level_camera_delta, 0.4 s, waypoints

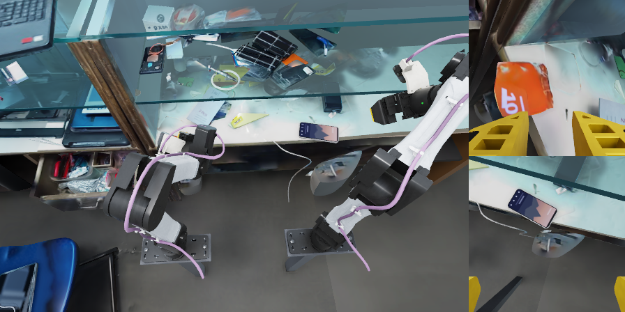R 396 558 451, -18 84 51, 95 0 32, 93. L -206 789 499, -56 48 67, 37 -58 73, 28. Camera 1261, -2 87 49, 100 2 0

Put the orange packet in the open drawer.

R500500500500500500500 L526518494564469476530
